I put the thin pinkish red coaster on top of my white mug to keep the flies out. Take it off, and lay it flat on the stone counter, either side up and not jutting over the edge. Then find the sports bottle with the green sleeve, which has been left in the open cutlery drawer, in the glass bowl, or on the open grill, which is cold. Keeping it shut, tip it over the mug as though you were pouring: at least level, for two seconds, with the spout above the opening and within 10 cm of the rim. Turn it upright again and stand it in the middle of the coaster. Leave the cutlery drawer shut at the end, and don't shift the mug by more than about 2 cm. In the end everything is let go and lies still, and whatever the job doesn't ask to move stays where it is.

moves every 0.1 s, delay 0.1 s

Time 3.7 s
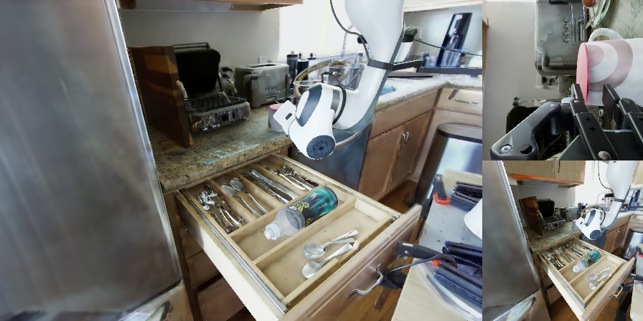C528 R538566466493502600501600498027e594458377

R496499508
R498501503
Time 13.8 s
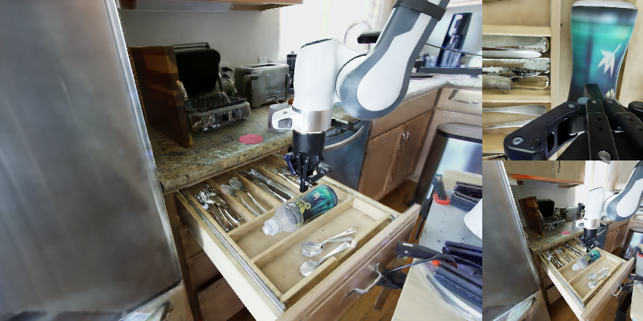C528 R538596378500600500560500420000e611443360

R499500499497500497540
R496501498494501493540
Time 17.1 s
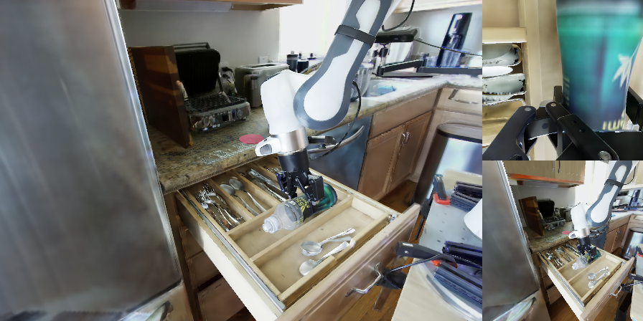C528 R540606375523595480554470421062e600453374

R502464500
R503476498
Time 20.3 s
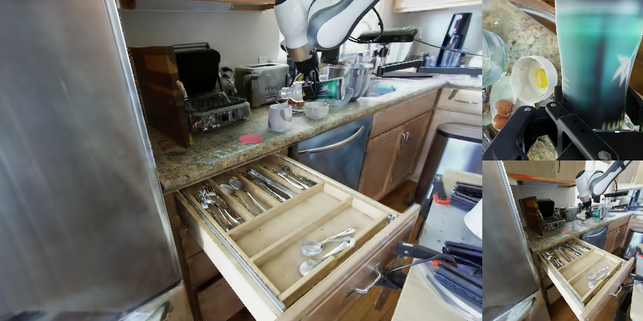C528 R566552467542580543470557423062e620443370

hold
hold
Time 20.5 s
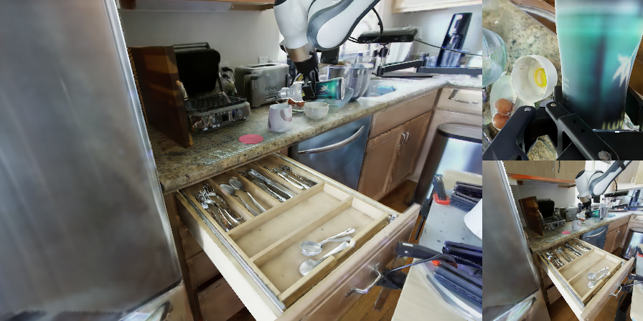C528 R566552467542580543470557423062e620443370

hold
R500496501499500498490
R500493502498500496490
R499492502498500495490
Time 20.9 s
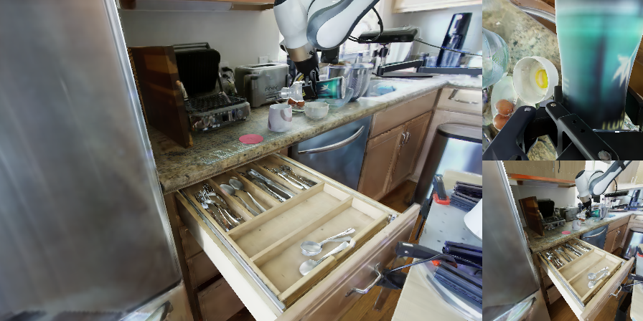C528 R567550467544579542472557423062e620443370

R498495500497500496490
R498496500497500496490
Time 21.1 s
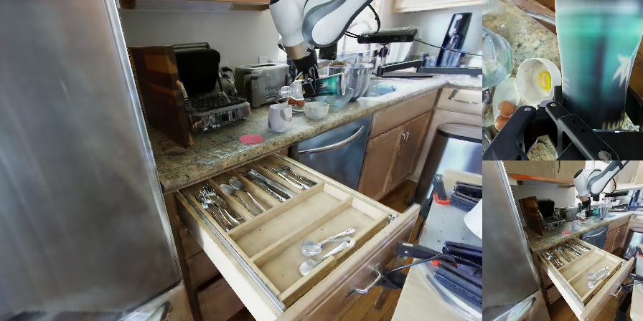C528 R567549467547578541474557422062e619444371

R498494500497500495490
R497495500498500495490
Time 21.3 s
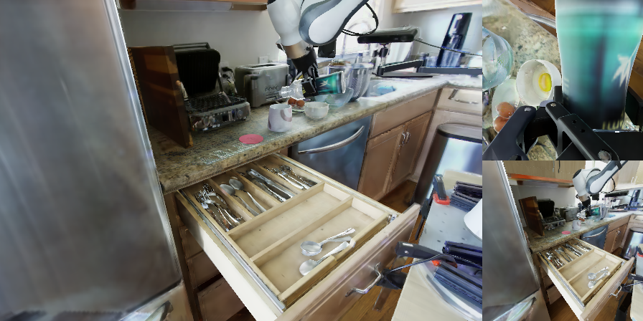C528 R567548467549578540476556421062e618444373

R498495500498500496490
R499496501498500497490
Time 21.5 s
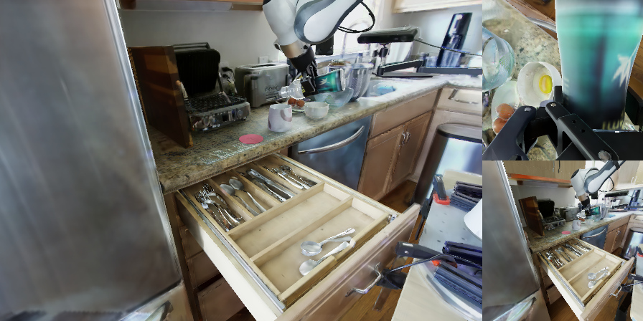C528 R566547467551576539477556420062e618445374

R499496501498501497490
R497497500498500497490
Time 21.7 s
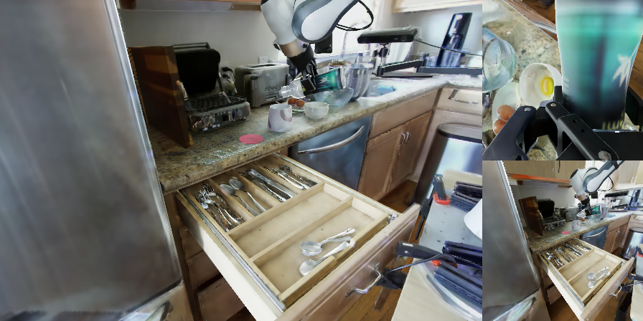C528 R566546467553576538478555420062e617446375

R497497500498500497490
R498497501
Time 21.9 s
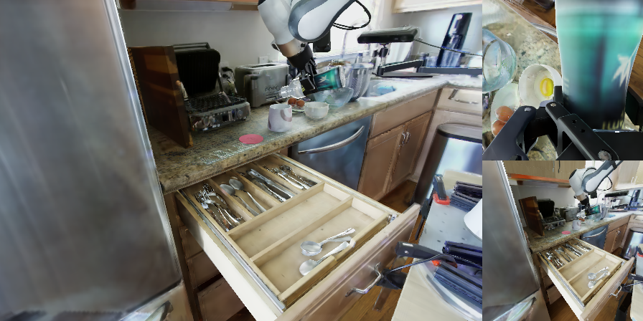C528 R566545467554575537479555419062e616446375

R499498501499500498490
hold
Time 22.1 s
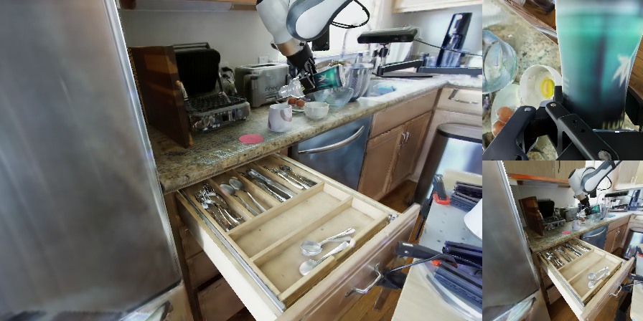C528 R566545468555575536479555419062e616446376

hold
hold
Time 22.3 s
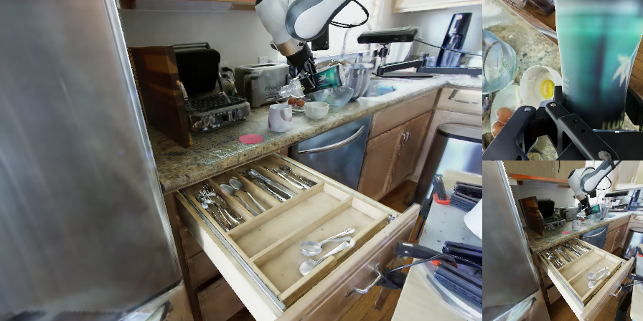C528 R566545467556575536480554419062e616447376

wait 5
R495502498502500501490
R491505497503500503490
